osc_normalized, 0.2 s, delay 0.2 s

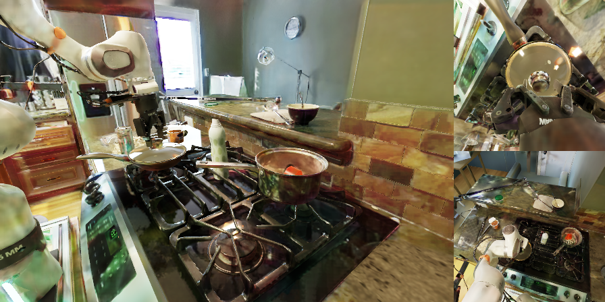R 376 226 133, 10 -8 -99, 75 66 2, 72. Camera 179 -528 378, 51 78 -36, 83 -55 -1

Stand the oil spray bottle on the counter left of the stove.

[0.036, -0.089, 0.210, -0.042, -0.041, 0.093, -0.64]
